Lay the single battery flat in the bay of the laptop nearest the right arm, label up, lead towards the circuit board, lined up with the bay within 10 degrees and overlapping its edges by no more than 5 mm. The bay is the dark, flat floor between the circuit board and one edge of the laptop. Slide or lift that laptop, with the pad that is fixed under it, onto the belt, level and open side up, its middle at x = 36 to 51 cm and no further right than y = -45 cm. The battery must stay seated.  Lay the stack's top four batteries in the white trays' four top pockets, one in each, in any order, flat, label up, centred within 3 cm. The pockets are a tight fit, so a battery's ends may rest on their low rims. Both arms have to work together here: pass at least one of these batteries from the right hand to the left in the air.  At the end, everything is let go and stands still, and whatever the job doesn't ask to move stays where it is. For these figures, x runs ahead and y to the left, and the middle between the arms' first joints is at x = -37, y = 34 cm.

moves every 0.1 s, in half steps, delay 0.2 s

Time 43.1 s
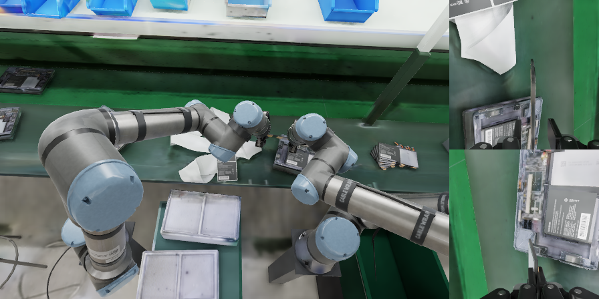C557 R572704396510587548482549415005 L547701399535584541519451585030

L511524515502500501492
L506514511502500501470
L503508508500500500470
R500500500500500500514 L500504504500500500475
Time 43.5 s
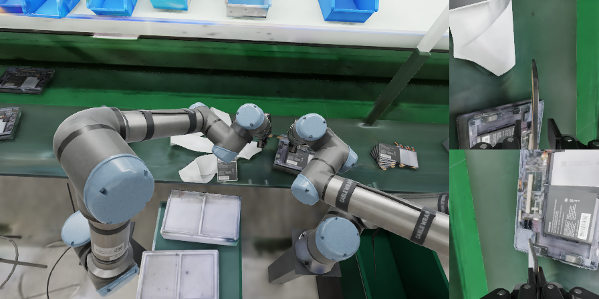C557 R572704396510587548482549415005 L549706401535584542519450585025

L501502503500500500478
R500500500500500500519 L501502503500500500487
R500498500500500500519 L499502502500500500495
R508490492500500500520 L485500505500500500495
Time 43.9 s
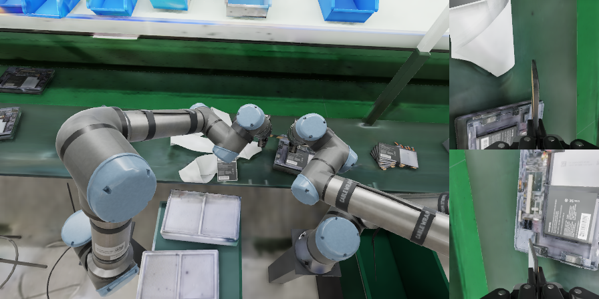C557 R572704396510587548482549415011 L549706402535584541519450585005

R518480484500500500513 L471498507500500500495
R540474478498500499510 L461496479500490500495
R562470472498502499508 L456490451500480500495
R605480477489504495510 L441484397500462500495
